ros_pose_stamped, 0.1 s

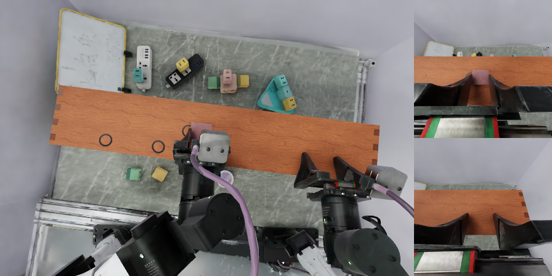R 292 -237 387, 94 -9 -34, -9 -100 0, 66. L 338 17 389, 93 -4 -35, -7 -100 -7, 44. Camera 298 8 853, 7 -1 -100, 2 -100 1
right_pose: {position: {x: 0.2918, y: -0.2366, z: 0.3872}, orientation: {x: 0.818, y: -0.037, z: 0.573, w: 0.027}}
right_gripper: {position: 0.0659}
left_pose: {position: {x: 0.3379, y: 0.0175, z: 0.3889}, orientation: {x: -0.821, y: 0.047, z: -0.569, w: 0.007}}
left_gripper: {position: 0.0439}

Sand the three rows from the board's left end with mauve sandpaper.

right_pose: {position: {x: 0.2824, y: -0.2400, z: 0.3591}, orientation: {x: 0.846, y: -0.017, z: 0.531, w: 0.049}}
right_gripper: {position: 0.0664}
left_pose: {position: {x: 0.3342, y: 0.0605, z: 0.3480}, orientation: {x: -0.841, y: 0.085, z: -0.530, w: 0.063}}
left_gripper: {position: 0.0287}
